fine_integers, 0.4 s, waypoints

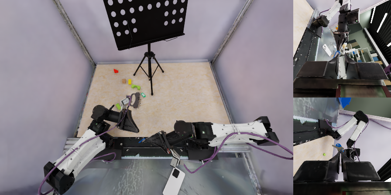R -15 28 246, -35 87 -34, -21 28 94, 4. L 35 92 273, -26 -97 5, -35 14 93, 17. Camera -111 19 860, 48 3 -87, 0 -100 -4
-1524,2844,24642,5626,-23783,-16969,377,3480,9181,27334,14476,-4825,996,1669

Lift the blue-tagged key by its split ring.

-1775,2952,26234,7145,-22803,-18050,0,895,9331,26608,14475,-4956,-499,1617
